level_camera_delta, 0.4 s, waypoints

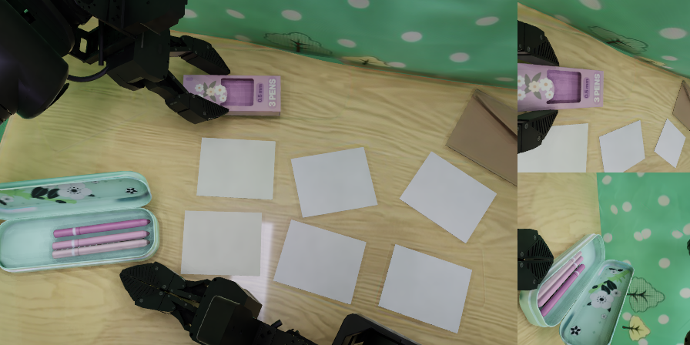R -166 739 83, -87 34 36, 38 0 92, 0. L -57 724 347, 63 77 0, -1 1 -100, 56. Camera 766, 0 96 30, 100 0 0

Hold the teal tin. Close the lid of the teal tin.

R500500500500500500500 L503512508500500501459
